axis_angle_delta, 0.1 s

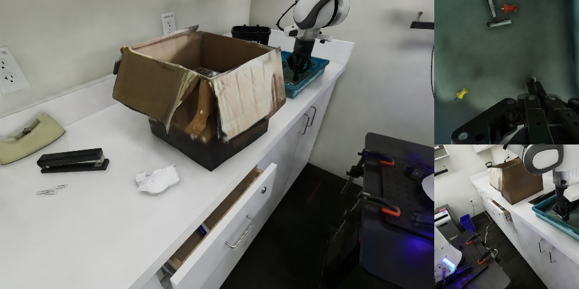R 517 -367 28, 1 1 -100, -90 43 0, 5. Camera 398 623 439, 35 -68 -64, -89 -45 -1

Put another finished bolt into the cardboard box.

position: 0.0 2.4 5.4; rotation: 0.07 0.96 -0.28 0.7; gripper: 0.0
